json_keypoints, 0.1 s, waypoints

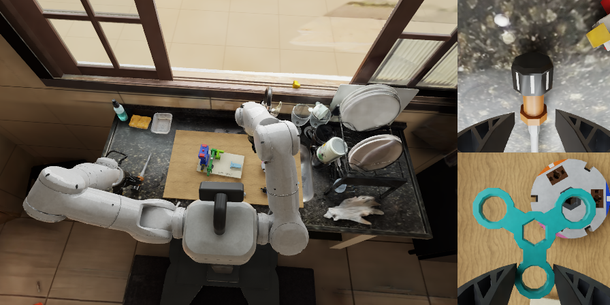R 434 -141 129, -1 -25 -97, -100 1 1, 30. L 244 431 77, 26 -5 -96, 15 99 -1, 44. Camera -178 -25 1209, 47 2 -88, 6 -100 1
{"right": {"points": [435.1, -111.1, 244.7, 459.0, -141.7, 128.4, 408.5, -141.1, 128.8]}, "left": {"points": [213.0, 437.3, 192.3, 249.2, 462.9, 76.3, 239.6, 399.7, 77.0]}}

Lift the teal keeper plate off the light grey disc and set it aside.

{"right": {"points": [454.0, -94.8, 216.9, 462.3, -126.3, 101.0, 442.3, -125.4, 101.0]}, "left": {"points": [212.9, 436.9, 192.2, 249.2, 462.6, 76.3, 240.5, 399.4, 77.1]}}
